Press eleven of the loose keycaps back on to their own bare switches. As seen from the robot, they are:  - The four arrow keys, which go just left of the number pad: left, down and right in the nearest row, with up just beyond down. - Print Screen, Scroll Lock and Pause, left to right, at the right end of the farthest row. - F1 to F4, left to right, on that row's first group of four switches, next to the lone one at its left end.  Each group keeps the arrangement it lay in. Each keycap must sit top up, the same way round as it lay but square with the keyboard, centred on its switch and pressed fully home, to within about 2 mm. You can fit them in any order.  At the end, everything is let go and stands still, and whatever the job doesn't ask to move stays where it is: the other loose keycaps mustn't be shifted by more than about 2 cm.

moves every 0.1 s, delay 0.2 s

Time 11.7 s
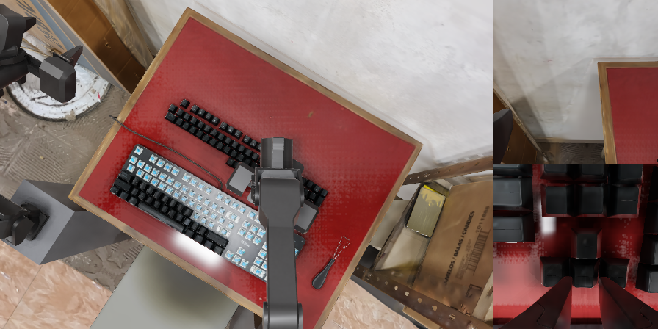C584 R511720251500600496585498447014 L423653316538562569586504449086

R500507500
R500505500
R500503500
R500502500
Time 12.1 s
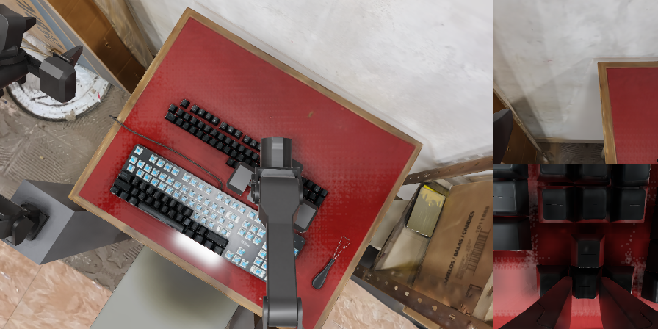C584 R511722251500600496585498447014 L423653316538562569586504449086

R500501500500500500494
R500501500500500500494
hold
hold
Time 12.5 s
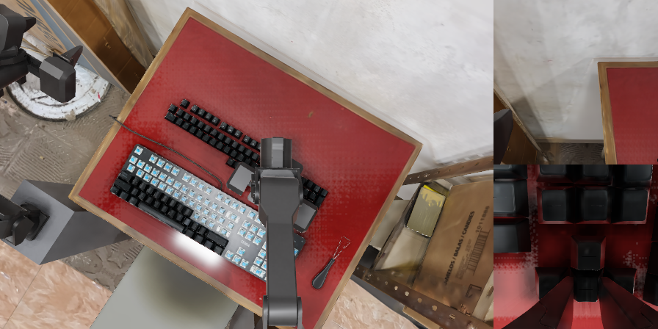C584 R511722251500600497585498447012 L423653316538562569586504449086

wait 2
R500496500
R500491500
R500486500
R500484501
R500489501
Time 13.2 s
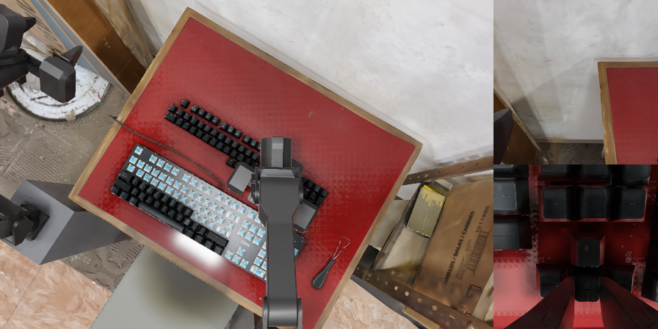C584 R511720251500600496585497447011 L423653316538562569586504449086

R500490500
R500487501
R500485501
R500491501
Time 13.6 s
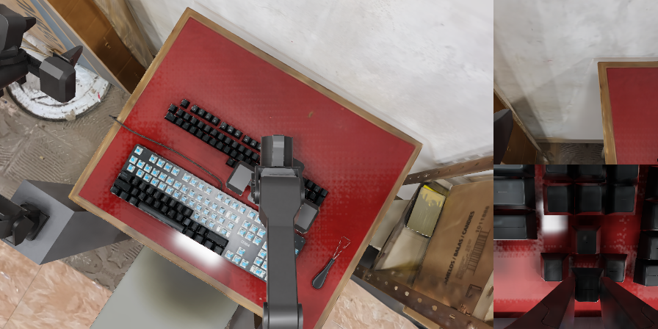C584 R511716251500600496585498447011 L423653316538562569586504449086

R500496501
R500498501
R500498501
R500498501
